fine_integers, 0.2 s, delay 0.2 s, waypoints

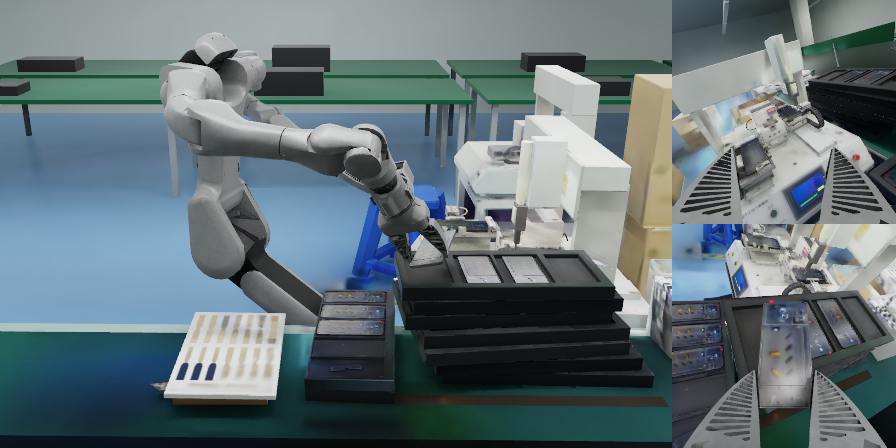R 638 -288 319, 25 56 -79, 96 -2 29, 71. L 367 255 307, 94 -1 -35, -11 -96 -27, 119. Camera 948 -1736 922, -32 88 -34, 94 34 0
63764,-28810,31894,-19035,-20470,-9016,7134,36665,25541,30677,-24282,3653,-16917,11895

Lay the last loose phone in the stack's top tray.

63221,-24388,30466,-15961,-22673,-9073,5962,36665,25541,30677,-24282,3653,-16917,11894
